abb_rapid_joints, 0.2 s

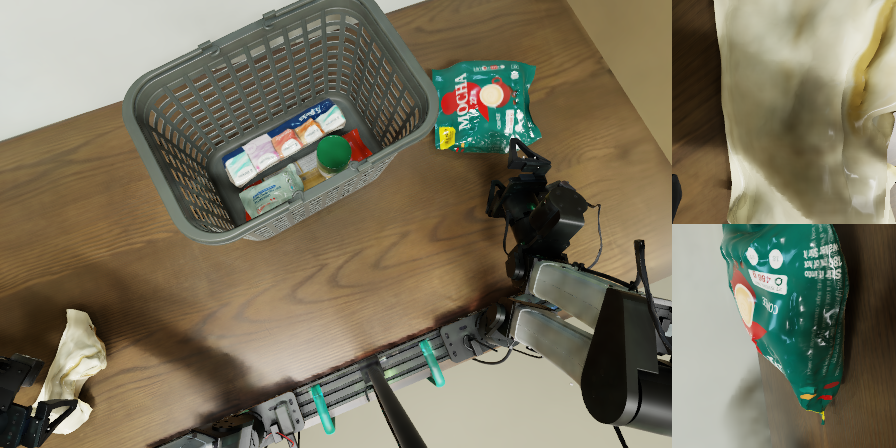R joints -33 76 5 46 -13 85, 279 -391 98, 86 -31 -41, -38 14 -91, 104. L joints 63 119 88 -61 10 101, 191 574 60, 12 -10 -99, -60 -80 1, 105. Camera 157 25 776, 19 -9 -98, -36 -93 1
T_ROB_R: MoveAbsJ [-32.7,76.0,5.2,46.3,-12.5,85.0], vmax, fine, tool0;
T_ROB_R: g_MoveTo 103.8;
T_ROB_L: MoveAbsJ [62.7,119.2,87.7,-60.9,9.6,100.5], vmax, fine, tool0;
T_ROB_L: g_MoveTo 104.8;

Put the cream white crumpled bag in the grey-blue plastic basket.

T_ROB_R: g_MoveTo 105.2;
T_ROB_L: MoveAbsJ [61.7,120.4,85.3,-58.9,9.5,99.6], vmax, fine, tool0;
T_ROB_L: g_MoveTo 105.2;
